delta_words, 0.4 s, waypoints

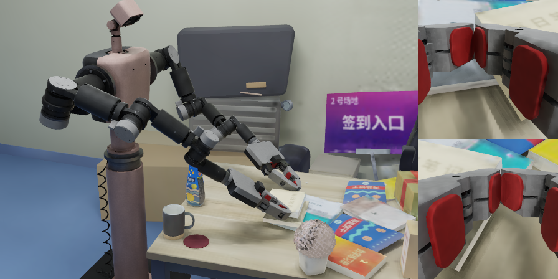R 282 856 1578, 81 56 16, 12 10 -99, 12. L 344 864 1764, 55 48 -68, -74 -9 -67, 12. Camera 931, 0 34 94, 100 0 0

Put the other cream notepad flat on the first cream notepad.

R right 14 down 7 near 8 tipaway 1 ccw 1 open 1 L right 15 down 5 near 13 tipnear 1 open 1
